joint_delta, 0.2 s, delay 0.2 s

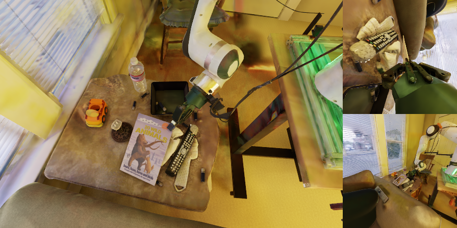R joints -9 56 4 -124 125 120 -91, 519 133 122, 59 68 -44, 29 33 90, 5. Camera 496 383 721, 4 -45 -89, -100 -9 0

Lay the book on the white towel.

R499509501507502497496495
